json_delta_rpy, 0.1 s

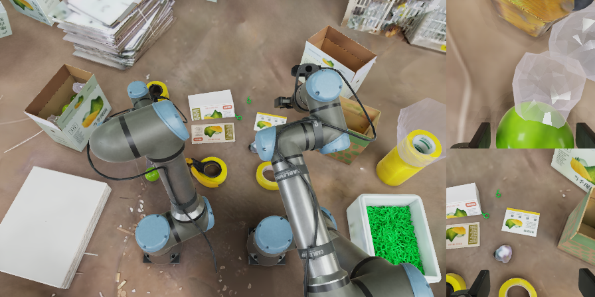R 371 -266 421, 46 -1 -89, 0 -100 1, 87. L 508 300 16, 0 0 -100, 4 -100 0, 80. Camera -231 -43 1269, 46 1 -89, 1 -100 -1

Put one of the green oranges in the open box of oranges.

{"right": {"grip": 1.00}, "left": {"grip": 0.46}}
